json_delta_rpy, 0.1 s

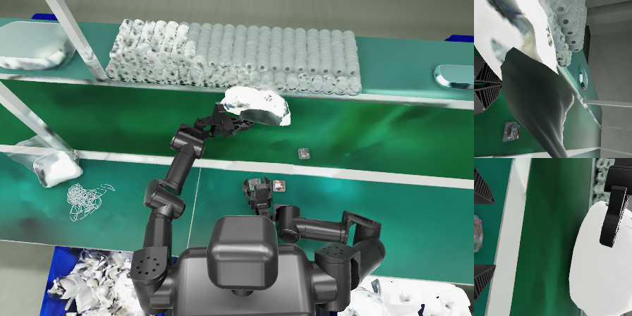R 425 -74 54, 90 8 -42, 9 -100 1, 68. L 656 -65 144, 25 -93 -27, -96 -27 0, 0. Camera -46 7 1196, 45 0 -89, -3 -100 -1

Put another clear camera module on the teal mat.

{"right": {"position": {"x": -0.2, "y": -0.8, "z": -3.0}, "rotation": {"roll": -0.1, "pitch": 0.0, "yaw": 0.1}, "grip": 0.81}}
